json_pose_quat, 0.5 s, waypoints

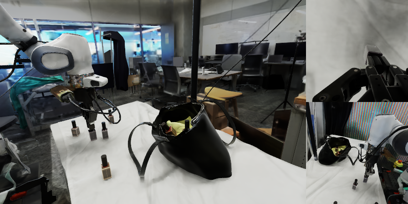R 409 160 103, -1 3 -100, -16 99 3, 17. Camera 322 -469 389, 50 80 -32, 84 -55 -5
{"arm": {"position": [0.409, 0.160, 0.103], "rotation": [0.002, 0.082, -0.997, -0.013], "gripper": 0.017}}

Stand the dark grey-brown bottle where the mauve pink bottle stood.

{"arm": {"position": [0.387, 0.160, 0.081], "rotation": [0.001, 0.086, -0.996, -0.002], "gripper": 0.000}}
